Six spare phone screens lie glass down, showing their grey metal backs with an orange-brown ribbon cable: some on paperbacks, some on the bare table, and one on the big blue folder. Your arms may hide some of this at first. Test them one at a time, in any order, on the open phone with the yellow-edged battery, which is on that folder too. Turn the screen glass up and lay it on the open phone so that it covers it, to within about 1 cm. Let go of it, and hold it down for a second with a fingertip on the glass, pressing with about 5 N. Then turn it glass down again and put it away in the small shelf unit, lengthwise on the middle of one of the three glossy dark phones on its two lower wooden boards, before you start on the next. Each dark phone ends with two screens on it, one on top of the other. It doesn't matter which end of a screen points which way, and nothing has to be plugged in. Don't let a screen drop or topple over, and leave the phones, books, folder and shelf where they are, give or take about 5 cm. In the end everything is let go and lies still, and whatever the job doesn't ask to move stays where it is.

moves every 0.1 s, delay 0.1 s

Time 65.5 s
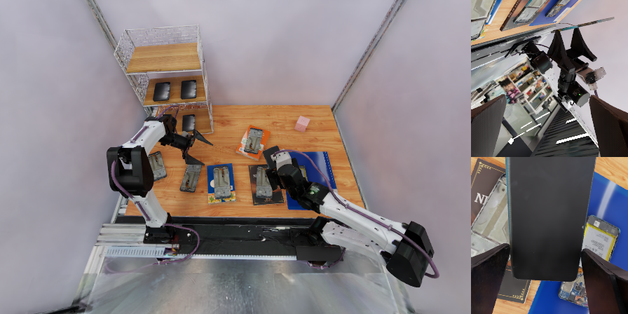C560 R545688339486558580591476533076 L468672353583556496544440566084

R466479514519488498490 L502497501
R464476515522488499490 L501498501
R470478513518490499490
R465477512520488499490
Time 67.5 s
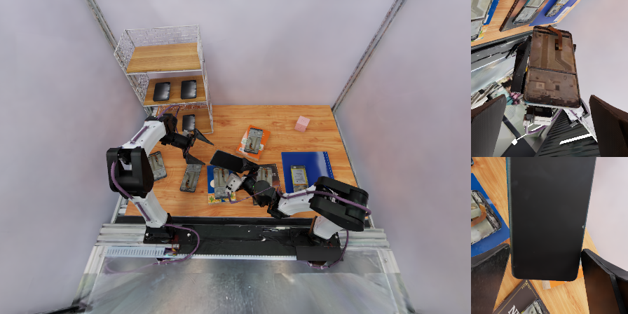C560 R498681344438508578550427547076 L468671353583556496545438564084

R478473503509493506490
R479475503508494507490
R480478504507495506490
R482479504506495506490
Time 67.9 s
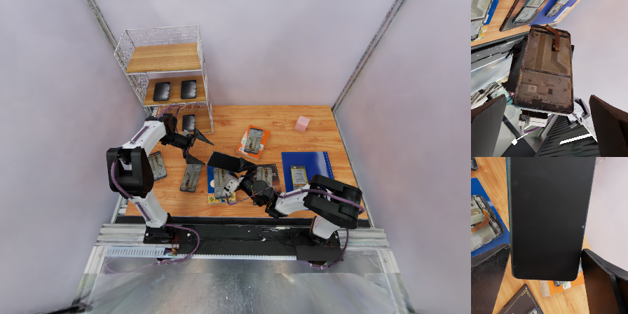C560 R496682344436507576547425546076 L468671353583556496545438564084

R484478503506495506490
R485475503506495507490
R486475503506496507490
R487475503505496507490
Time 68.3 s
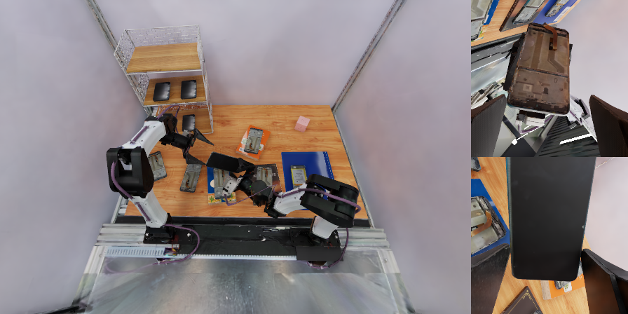C560 R494683344435508576545424547076 L468671353583556496545438564084

R487476503505497507490
R489478503505497507490
R494485502504498505490
R498494501502499502490
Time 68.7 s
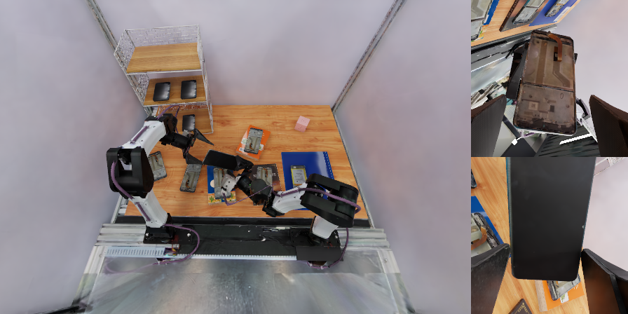C560 R491677345433501574548425545076 L468671353583556496545438564084

hold
R501502501
R501503501
R501503501
R501503501
R501502500
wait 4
L501499499
L501498497
L503497493500499499500
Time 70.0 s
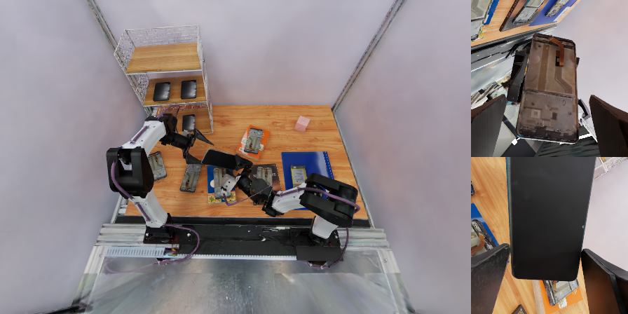C560 R490676345432499573548425544076 L468671353583556496545438565084

L504495489
L506494485
L507495483
L506499487
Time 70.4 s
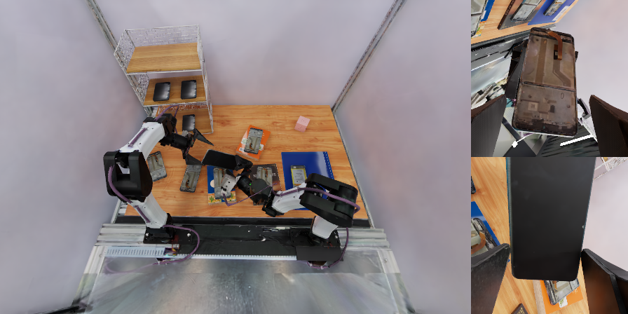C560 R490677345432500573548424545076 L469669351583556498544437564084

L505500491
L505500494
L506500495499500499500
L506498496
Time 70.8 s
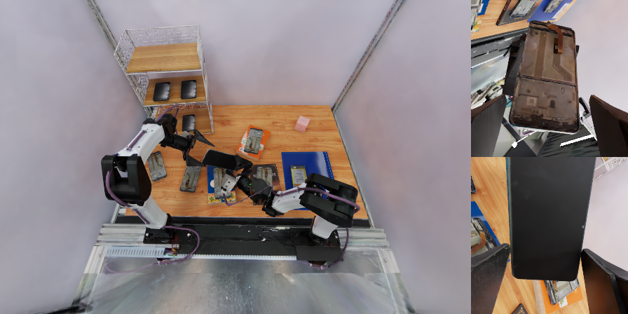C560 R490677345432500573548424545076 L470667349583556498544437564084

L505497496504503499500
L505498496508505499500
L504497496511507498500
L504496496515509498500
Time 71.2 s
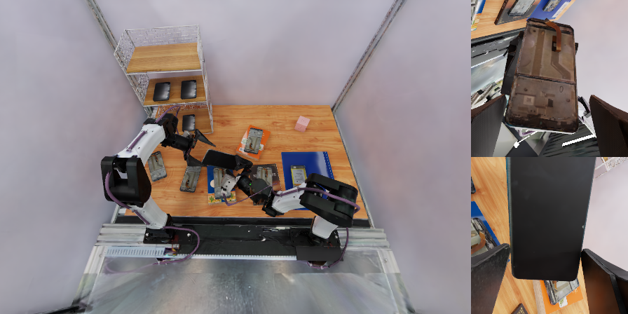C560 R490677345432500573548424545076 L471667348583556498545436562084

L503497497515509498500
L502497498515509498500
L502498499512507498500
L501497500510506498500
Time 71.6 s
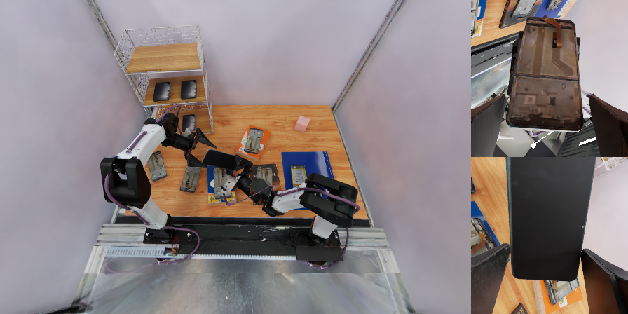C560 R490677345432500573548424545076 L472666347583556498548430553084

L502497501508504498500
L502497501506503498500
L502497500505503498500
L502497500505503498500
